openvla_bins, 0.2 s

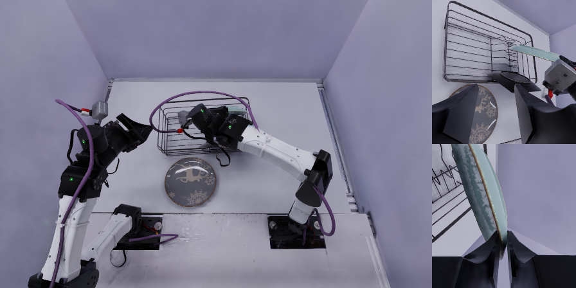R 21 -119 832, -7 -49 87, -7 -87 -49, 7. L -231 -43 752, 28 -62 73, 77 -32 -56, 45. Camera 962, 0 -49 -87

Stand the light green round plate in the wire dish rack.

127 134 145 126 129 128 0 128 128 128 128 128 128 127
